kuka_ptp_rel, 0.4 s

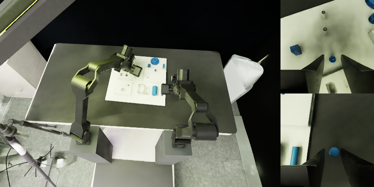R joints 0 76 33 -16 0 0, 300 -251 39, 52 0 -86, -1 -100 0, 28. L joints -27 120 81 -19 0 0, 453 26 27, 47 -23 -85, -44 -90 0, 30. Camera -190 -45 887, 47 0 -88, 3 -100 1

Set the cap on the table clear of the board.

R: PTP_REL {A1 10.55, A2 -10.76, A3 -0.61, A4 -6.78, A5 4.69, A6 11.53}
R: GRIP(57.3)
L: PTP_REL {A1 0.06, A2 0.28, A3 0.39, A4 -0.36, A5 -0.21, A6 0.20}
L: GRIP(0.0)
